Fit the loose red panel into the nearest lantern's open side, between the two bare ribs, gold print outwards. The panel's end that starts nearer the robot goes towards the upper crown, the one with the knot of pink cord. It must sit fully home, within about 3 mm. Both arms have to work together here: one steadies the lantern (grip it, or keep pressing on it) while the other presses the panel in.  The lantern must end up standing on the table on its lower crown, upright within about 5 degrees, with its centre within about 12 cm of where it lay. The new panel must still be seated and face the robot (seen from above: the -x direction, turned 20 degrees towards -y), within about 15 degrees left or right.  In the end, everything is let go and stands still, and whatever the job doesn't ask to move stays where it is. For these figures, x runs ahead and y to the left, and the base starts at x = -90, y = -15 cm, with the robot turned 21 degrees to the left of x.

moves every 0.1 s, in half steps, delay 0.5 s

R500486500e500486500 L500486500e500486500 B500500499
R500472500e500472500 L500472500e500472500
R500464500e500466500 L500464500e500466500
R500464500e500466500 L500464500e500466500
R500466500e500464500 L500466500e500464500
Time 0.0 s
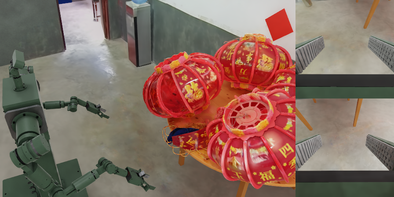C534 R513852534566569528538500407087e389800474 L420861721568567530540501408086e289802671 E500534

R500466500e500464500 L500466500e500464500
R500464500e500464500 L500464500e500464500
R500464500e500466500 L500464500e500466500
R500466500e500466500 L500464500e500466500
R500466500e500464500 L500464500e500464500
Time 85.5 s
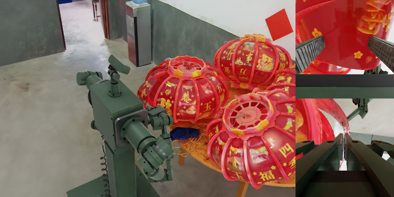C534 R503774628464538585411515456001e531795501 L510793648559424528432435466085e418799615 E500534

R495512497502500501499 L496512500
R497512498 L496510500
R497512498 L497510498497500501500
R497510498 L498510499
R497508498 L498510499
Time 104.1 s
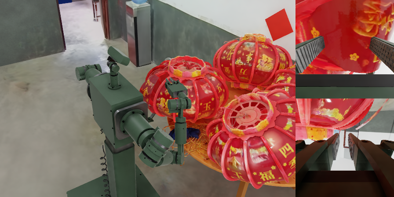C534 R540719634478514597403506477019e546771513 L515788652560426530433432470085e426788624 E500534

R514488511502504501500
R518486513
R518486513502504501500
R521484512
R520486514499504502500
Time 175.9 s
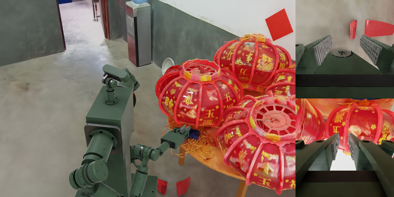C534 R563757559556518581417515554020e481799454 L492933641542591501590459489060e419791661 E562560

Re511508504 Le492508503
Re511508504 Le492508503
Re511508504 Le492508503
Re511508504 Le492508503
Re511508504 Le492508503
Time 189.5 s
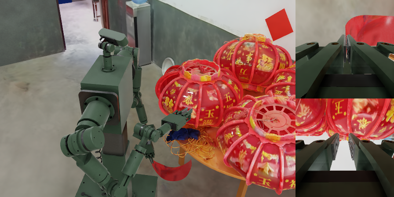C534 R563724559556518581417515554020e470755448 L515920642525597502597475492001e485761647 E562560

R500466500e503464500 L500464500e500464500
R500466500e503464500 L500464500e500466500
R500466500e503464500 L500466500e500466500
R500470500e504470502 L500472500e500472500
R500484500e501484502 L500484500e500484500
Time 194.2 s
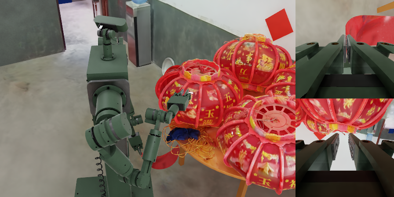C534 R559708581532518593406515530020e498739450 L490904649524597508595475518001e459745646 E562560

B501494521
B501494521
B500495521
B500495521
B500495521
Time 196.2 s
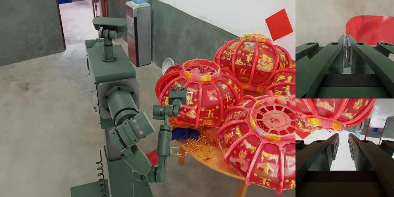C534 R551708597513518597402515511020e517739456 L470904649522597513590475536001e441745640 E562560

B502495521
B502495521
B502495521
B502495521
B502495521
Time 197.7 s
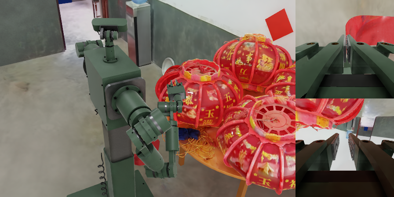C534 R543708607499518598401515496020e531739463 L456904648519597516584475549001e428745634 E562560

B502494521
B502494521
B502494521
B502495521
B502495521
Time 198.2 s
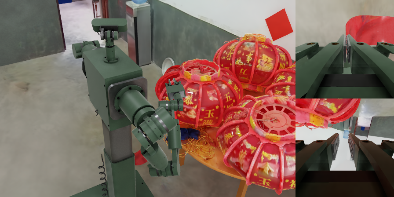C534 R541708610495518598401515492020e534739466 L452904647519597517581475553001e425745632 E562560

B502495522
B501495522
B501495521
B501495521
B502495521
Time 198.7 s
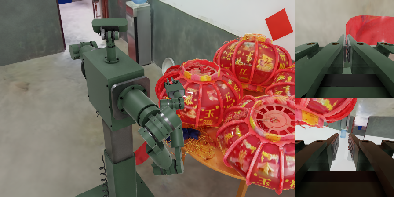C534 R538708613490518598402515487020e539739469 L447904645518597518579475557001e421745629 E562560

B502495521
B502495521
B502494521
B502494521
B502494521
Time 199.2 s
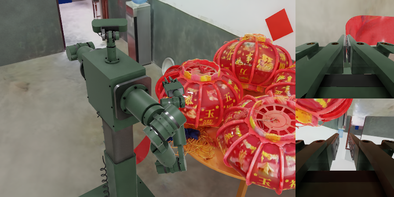C534 R534708616484518597403515482020e543739472 L442904643517597519575475561001e417745626 E562560

B502495521
B501495521
B501496516
B501497510
B501498505
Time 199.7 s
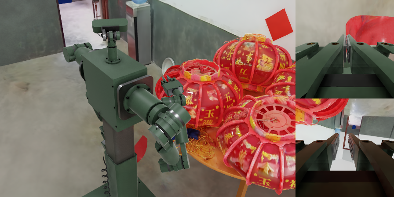C534 R531708619480518596404515477020e547739476 L438904642516597519572475564001e413745623 E562560

hold
hold
hold
E190369
E190369
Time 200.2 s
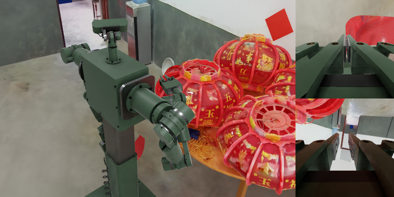C534 R529708621477518596405515474020e549739478 L435904640515597520570475567001e411745621 E560558

E236415
E307477
E378498
E450500
E490500
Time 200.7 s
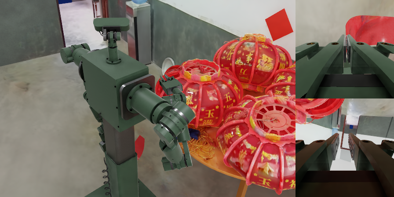C534 R529708621477518596405515474020e549739478 L435904640515597520570475567001e411745621 E537546

hold
hold
R499500494500498497508 L502492504499498502499
R502500488502498494508 L502486510499494502499
R504500483502498491510 L506480515502492501499
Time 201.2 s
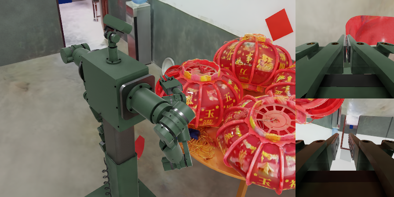C534 R529708621477518596405515474020e549739477 L435904640515597520570475567001e411744621 E500534

R503502477500498490506 L504476517500490503499
R503498484501500493500 L505482509499494502499
R501500483504498493506 L505482512500494500499
R502502478503498490506 L503480515500490500499
R503502477502498488505 L506476518499490502499
R500500487502498494500 L504484511499494502499
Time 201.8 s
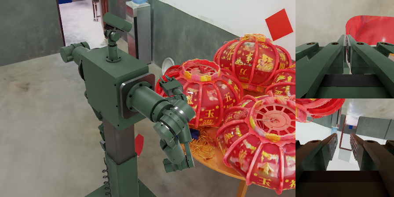C534 R529708617476518595406521472030e551737473 L435901643512597520567477571001e414741624 E500534

R502502488501500493506 L505484512500494500499
R501502480502498488506 L504478514500490500499
R501502477503498490500 L507474516499488502499
R501504480503498490500 L507476516499490502499
R498504483502498488505 L513476519500492500499
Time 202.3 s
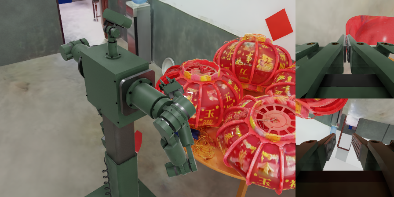C534 R530708613476517595408529472035e553734465 L436897646510597520562478575001e419736628 E500534

R500504484502498488505 L510476516500490500499
R500504484503498490500 L510476516499490502499
R500504484503498490500 L509476515499490502499
R499504486502498491500 L507476516500490500499
R499504489502498491506 L507478514500492500499
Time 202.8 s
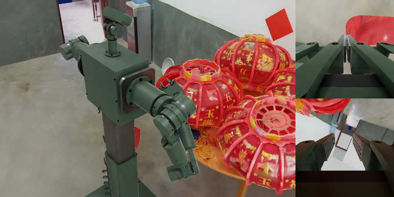C534 R530709608476518596413539471040e554732459 L436891650507598520554479582001e427730634 E500534

R499504492502498491506 L509476515499490502499
R498504490502500491500 L509476515499490502499
R499504489502500491500 L509476518500490500499
R499504489502498491500 L506474515499490502499
R499504492502498491500 L507478514499492502499
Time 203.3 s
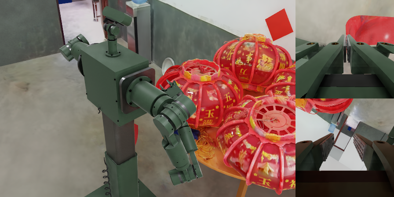C534 R529710604476517595418549470045e556731454 L438884654503598520545481587001e437723642 E500534

R498504493504498493505 L507478514500490500499
R496504492504498493505 L506476515500490500499
R498506493501498493500 L509476515499490502499
R498506493502498491500 L507476514499490502499
R496504492502500491500e495502491 L506474515500490500499
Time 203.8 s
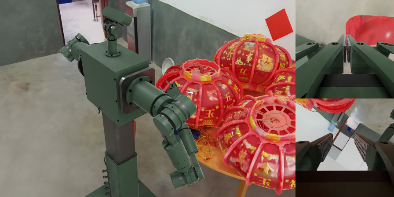C534 R529711601476517596422556471047e557731450 L440878657500598519537482591001e442717648 E500534

R496506492501500493500 L506476515500490500499
R497504495502498491506 L507476514499490502499
R498504496502498491506 L508476512499490502499
R497504495502498491505 L510474513500490500499
R497506495502498491500 L507474514498490499499
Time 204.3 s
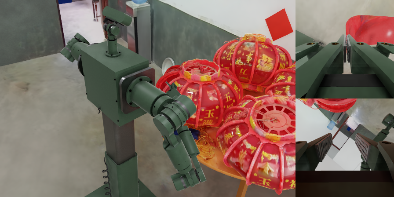C534 R528712599476517596427562471050e558730448 L441872660498598518528483594001e445711653 E500534

R497506495504498493500 L507476514497490500499e500474526
R497506495504498493500 L507476514499490502499
R497506495501500493500 L507474514500490500499
R495506496501500493500 L505474512500490500499
R495506496502498491500 L505474512499490502499
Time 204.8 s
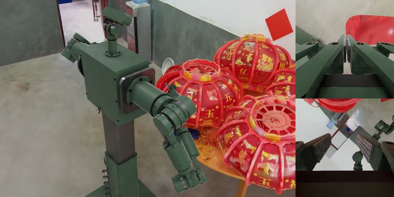C534 R527714598476517596433568471055e558730445 L442866663496599516519485597001e448705658 E500534

R497506497502498491500 L508474512499490502499
R497506497502498491500 L508474512500488500499
R495506496502498491500 L505476512498490499499
R496506499502498491500 L507474514497490500499
R496506499502498491500 L508474512499490502499
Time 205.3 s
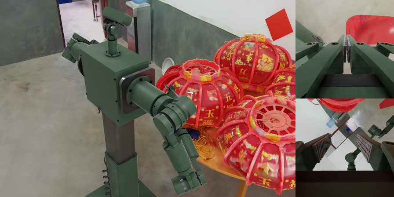C534 R526716597476516596439574472055e558729443 L444859667493599514509486599001e449697664 E500534

R496506499502500491500e491504495 L507474511500490500499
R496506499504500493500e488504495 L507474511500490500499
R494504498504498493500 L508474512499490502499
R496508499501498493500 L507474511497490500499
R497504500 L505486507498494499499
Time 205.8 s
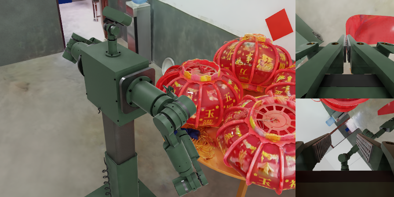C534 R525717596475516596446580473055e558729442 L445852670491599512499488599001e448691669 E500534

R497502500501500496500 L504484508500494500499
R496504499502498491500 L504476508500490500499
R494506501502498491500 L508474509500490500499
R496506502502498491500 L508474509497490500499
R494506501502498491500 L507474511497490500499
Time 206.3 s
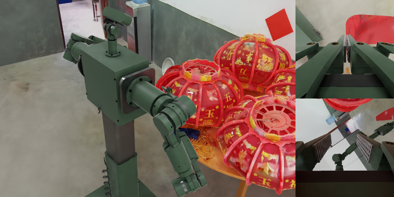C534 R524719596475516596450583474055e558729441 L447847672490599510492489599001e447685673 E500534

R494506501502500491500 L507474511500490500499
R497504500 L505484507
R496504502501498496500 L505484507500494500499
R495506503504498493500 L506476508497490500499
R496506502504498493500 L508474509497490500499
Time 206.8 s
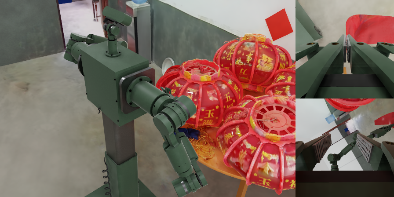C534 R523720596475516596459588475055e557729441 L448840674488599508481490598002e445680677 E500534

R494508501501498493500 L507474511500490500499
R495506503502500491500 L508474509500490500499
R495506503502498491500 L508474509497490500499
R496504502 L505484507
R497502503501500496500e492504501 L503484505500494500499
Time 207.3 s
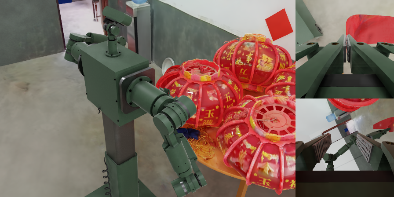C534 R521722596475515596463590476055e557729441 L449835676487599506475491596002e443675680 E500534

R495504503504500493500e489504501 L505476507500490500499
R492506504504498493500 L508474509498490499499
R493508505502498491500 L506474508498490499499
R496506505502498491500 L506474508500490500499
R495506503502498491500 L508472509499490502499
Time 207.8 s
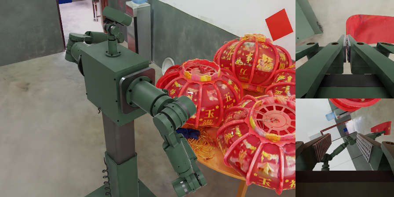C534 R520723597475516596470593477055e557730442 L451829678487599504467492594002e440670682 E500534

R496504502 L506484505498494499499e478494511
R495502503501500496500 L506486505498494499499e477494512
R493504505502500494500 L505476504497490500499
R493506505502498494500 L508472509498490499499
R495508506502498491500 L508474509500490500499
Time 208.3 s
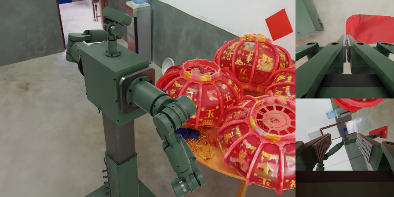C534 R519725598475515596478595479055e556730442 L453822680487599501458493591002e437665685 E500534

R495506506502498491500 L508474506500490500499
R493506505502498491500 L508474506498490499499
R495506506502498491500 L506474508498488499499
R494506508504498493500 L508474506498488499499
R494504508502500491500e488506505 L508474506498490499499
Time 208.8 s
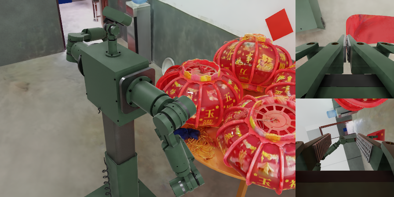C534 R517727600475515596485597481055e555731443 L454816682487599499450495587002e430663688 E500534

R494506508502500491500 L508474506498490499499
R492504506504498493500 L508474506498490499499
R494506508501498493500 L506474508497490500499
R494506508502498491500 L508474506497490500499
R494506508502498491500 L508474506500490500499
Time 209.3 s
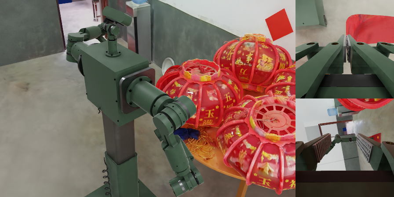C534 R515729601475515596493598483055e554731445 L456809683488599496442496581002e420663691 E500534

R492506509502498491500 L508474506500488500499
R492504509504498493500 L508474506498488499499e473504504
R494506508504500493500 L508474506498490499499e473504501
R495506509502500491500 L506478505498490499499
R494504511502498491500 L507476504498490499499
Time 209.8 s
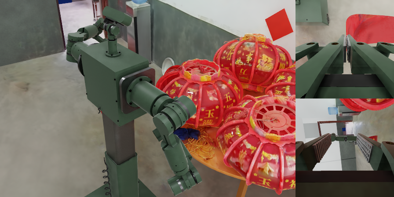C534 R514731603474515595500599484055e553732447 L458803685488599493435497576002e415663692 E500534

R492504509502498491500 L508472506498490499499
R492506509502498491500 L508474506498490499499e476508501
R494504511502498491500 L506474505498490499499e477510499
R494504511502498491500 L507474504498490499499
R494504511504498493500 L507476504500490500499
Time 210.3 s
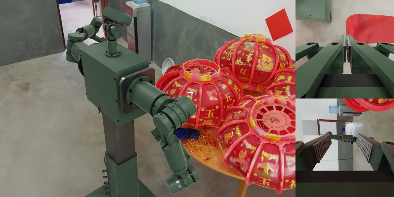C534 R512732606474515596509599487055e551732449 L460796686490599491427499569002e409663692 E500534

R494504511504500493500 L506476505500490500499
R494506511502500491500 L508474506498490499499e480514499
R494506511502498491500 L509474505498488499499e477518499
R494504511502498491500 L506476502498488499499
R493504512502498491500 L507474504498490499499
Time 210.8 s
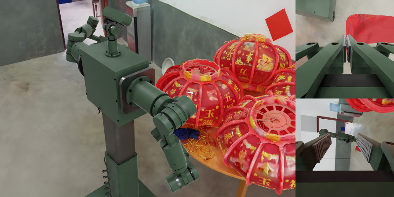C534 R510734609474515595517598490055e551733452 L461789687491599489421500561002e405663692 E500534

R494504511502498494500 L506476505498492499499
R495504512502498494500 L506476505498490499499e486514499
R493504515502498491500 L509474505498488499499e484520497
R493504515502500491500 L507478504498490499499
R493504515504500493500 L507474504498490499499
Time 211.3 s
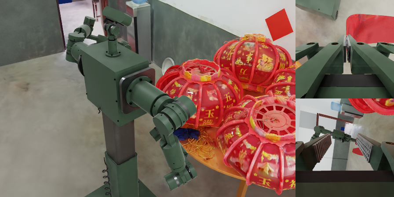C534 R508736612474515595525596492055e549733455 L464781689494599486415502552002e401665692 E500534

R493504515502498494500 L507472504498488499499
R495504512499498494500 L507480504500492500499e490516497
R494504513 L507478504500492500499e490522497
R492504516503500497500 L506478502498488499499
R492504519 L507474504500488497499
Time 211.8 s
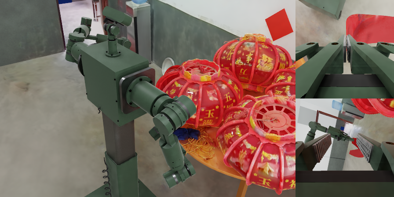C534 R506737616474514595532595495055e547734459 L466775690496599484410503543002e399666692 E500534

R493504518 L507472504498490499499
R493502518500500497500 L507474504498490499499e494514498
R494502513 L507480504500490497499e493522496
R495502512 L504482501498490499499
R496502515 L507476501498490499499
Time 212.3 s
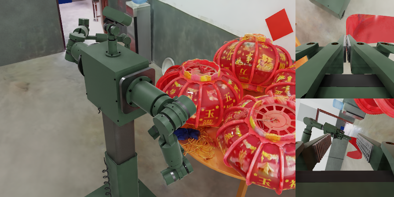C534 R504739620474515595535594495055e545734463 L468768691499599483406504534002e397668692 E500534

R496500515 L509474502498490499499
R495500512 L507474504500488500499e498514499
R495502512 L509472505501488498499e497520497
R498500509 L506486499498492499499
R499500507 L506484499498492499499
